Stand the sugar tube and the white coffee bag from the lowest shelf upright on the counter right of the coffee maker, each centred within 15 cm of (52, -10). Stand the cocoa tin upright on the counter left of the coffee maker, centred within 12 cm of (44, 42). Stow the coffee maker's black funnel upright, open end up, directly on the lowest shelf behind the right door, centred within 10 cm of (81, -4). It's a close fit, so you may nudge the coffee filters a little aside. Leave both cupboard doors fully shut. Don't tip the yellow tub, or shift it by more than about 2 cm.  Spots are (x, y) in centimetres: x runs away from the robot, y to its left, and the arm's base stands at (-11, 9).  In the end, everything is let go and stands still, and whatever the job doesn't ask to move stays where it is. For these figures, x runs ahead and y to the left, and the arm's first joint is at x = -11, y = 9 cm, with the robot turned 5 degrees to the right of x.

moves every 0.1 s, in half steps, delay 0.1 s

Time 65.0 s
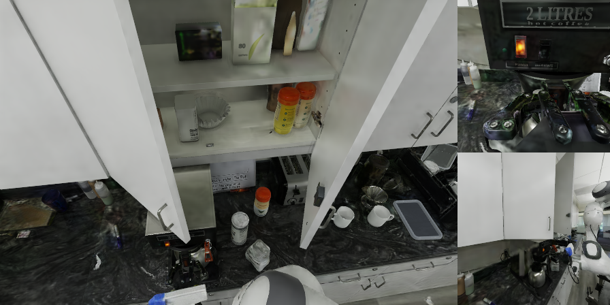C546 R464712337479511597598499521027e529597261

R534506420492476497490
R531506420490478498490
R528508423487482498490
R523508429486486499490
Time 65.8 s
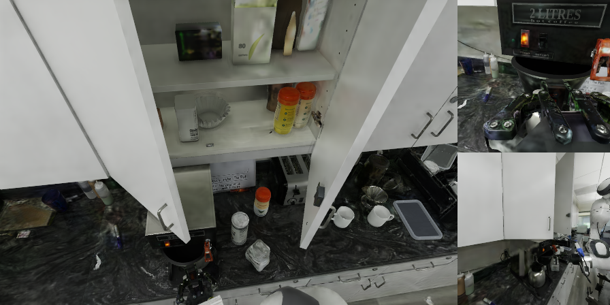C546 R469713326462512592592496539027e531592253

R515506444488494505490
R515506444488494505490
R512504450488498505490
R510498462491500505490
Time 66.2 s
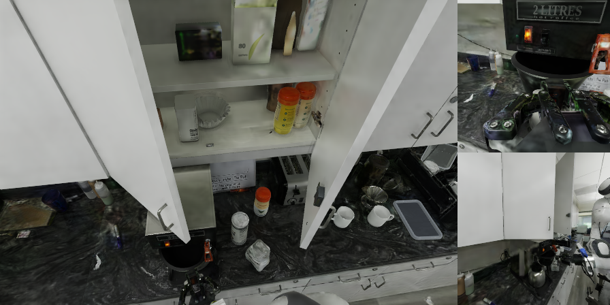C546 R470715322459514590591497542027e531591251

R506492471493502504490
R505490475494502505490
R506490476494502505490
R506490476494502505490
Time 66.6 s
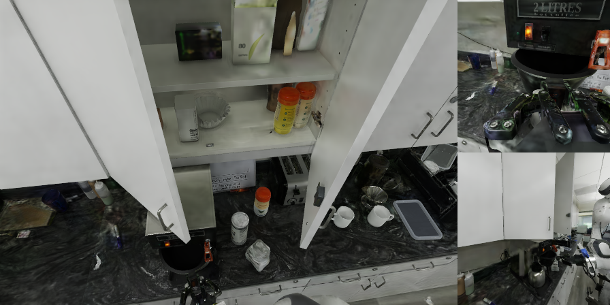C546 R470715321458515590591498542027e531591250

R506488479
R507488486
R505486496
R503488503
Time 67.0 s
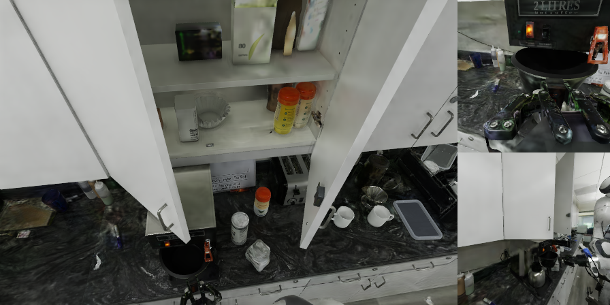C546 R471715317459518589591500542027e530588249

R501490507
R498494507
R495496507
R494498505
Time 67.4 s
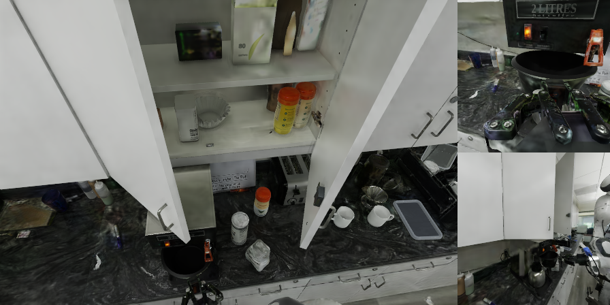C546 R472714318459518589591500542027e528587248

R493500504
R494502502
R494502502
R496504501
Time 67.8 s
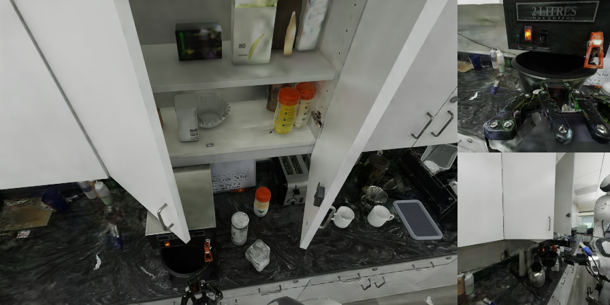C546 R471714318459517590591500542027e528587248

R498504501
R498504501
hold
R503502503
